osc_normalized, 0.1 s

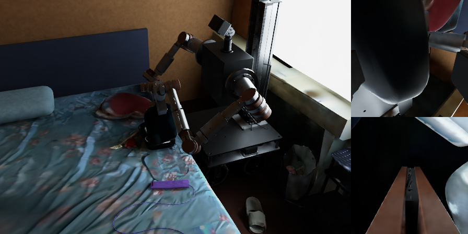R 330 -121 28, -4 18 -98, 97 22 0, 0. L 383 38 302, -13 -65 -75, -1 -76 65, 72. Camera 821 1538 1290, -28 -78 -56, -94 34 0

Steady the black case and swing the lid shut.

[0.000, 0.000, 0.000, 0.000, 0.000, 0.000, 1.00, 0.002, -0.035, -0.005, 0.001, -0.007, 0.006, -1.00]
